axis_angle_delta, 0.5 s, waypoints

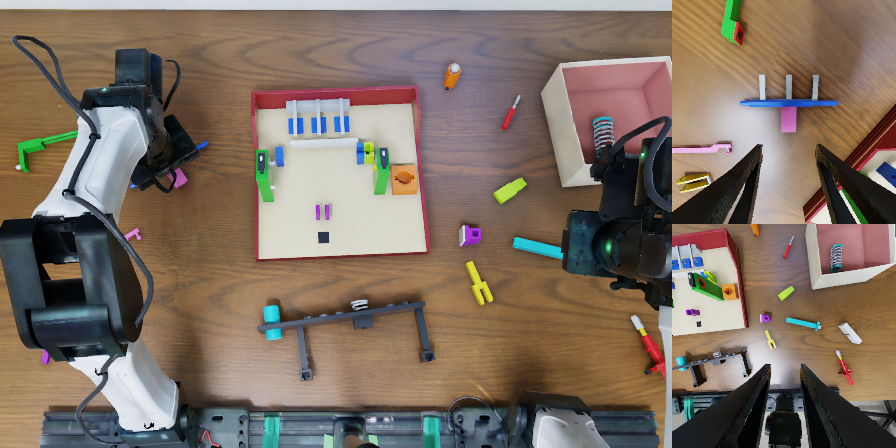R 220 -267 269, 36 -2 -93, -7 -100 0, 31. L 403 294 82, 18 11 -98, 58 -82 1, 53. Camera 24 27 900, 32 0 -95, 0 -100 0

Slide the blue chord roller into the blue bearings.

right position: 0.0 0.0 0.0; rotation: -0.66 -0.22 -0.72 0.1; gripper: 3.0
left position: 0.1 -0.2 -2.4; rotation: 0.23 0.77 -0.59 0.9; gripper: 5.4
